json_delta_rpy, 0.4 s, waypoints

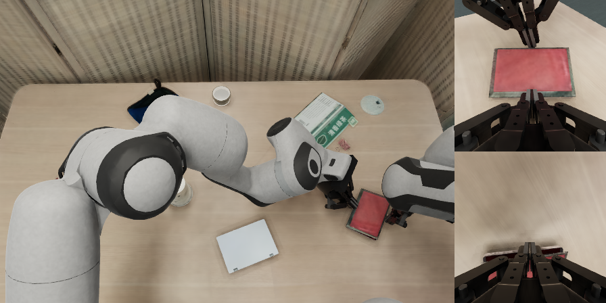R 320 -416 50, -24 6 -97, -85 48 24, 1. L 367 -324 26, -36 -67 -65, -88 47 0, 1. Camera 121 -3 880, 42 2 -91, 2 -100 -2

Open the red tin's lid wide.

{"right": {"position": {"x": 2.5, "y": 8.1, "z": 13.7}, "rotation": {"roll": 15.6, "pitch": -8.2, "yaw": -1.1}, "grip": 0.01}, "left": {"position": {"x": 2.8, "y": 9.6, "z": 2.5}, "rotation": {"roll": 0.8, "pitch": -0.2, "yaw": 0.0}, "grip": 0.00}}
